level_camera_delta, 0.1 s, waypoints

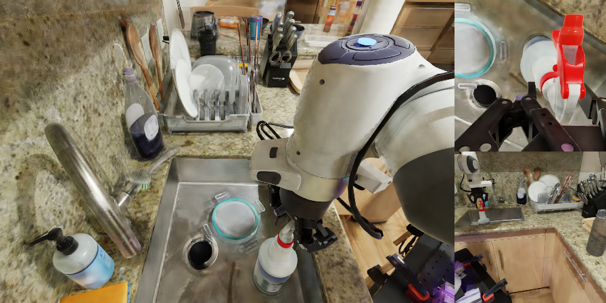R 124 408 199, 1 100 0, 48 -1 -88, 50. Camera 673, 1 69 72, 100 -1 0

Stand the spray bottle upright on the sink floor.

R507424500500500501538
